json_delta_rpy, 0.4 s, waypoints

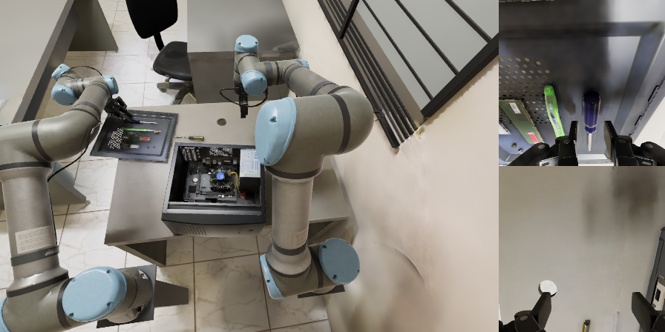R 661 -123 201, 0 0 -100, -100 0 0, 87. L 795 422 40, -10 -56 -82, 99 -17 0, 32. Camera -59 -14 980, 48 -12 -87, -13 -99 6

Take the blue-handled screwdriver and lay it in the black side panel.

{"right": {"position": {"x": -0.2, "y": -0.2, "z": -0.2}, "rotation": {"roll": 0.0, "pitch": -0.1, "yaw": 0.0}}, "left": {"position": {"x": 0.9, "y": -0.2, "z": 21.4}, "rotation": {"roll": -0.1, "pitch": -0.6, "yaw": 0.0}, "grip": 0.84}}
